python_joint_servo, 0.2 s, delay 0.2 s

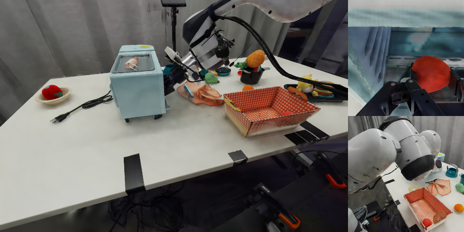R joints -36 60 54 -103 28 154 72, 682 256 81, 17 82 -55, 98 -20 0, 46. Camera 141 390 382, 73 -31 -61, -41 -91 -2
arm.servo_j([-0.626, 1.045, 0.936, -1.789, 0.486, 2.691, 1.257])
arm.gripper.move(0.046)

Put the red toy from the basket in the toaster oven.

arm.servo_j([-0.612, 1.039, 0.932, -1.785, 0.475, 2.723, 1.290])
arm.gripper.move(0.006)
